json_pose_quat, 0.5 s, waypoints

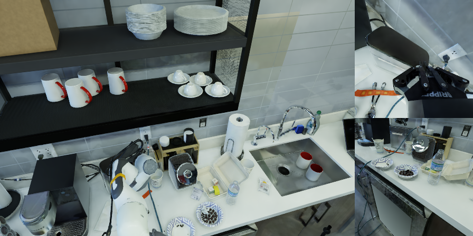R 885 24 251, 77 18 -61, 53 -73 44, 10. Camera -65 18 1287, 75 -20 -63, -26 -97 0
{"arm": {"position": [0.885, 0.024, 0.251], "rotation": [0.079, 0.821, 0.362, 0.434], "gripper": 0.010}}

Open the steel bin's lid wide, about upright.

{"arm": {"position": [0.906, 0.123, 0.261], "rotation": [0.030, 0.850, 0.261, 0.457], "gripper": 0.000}}
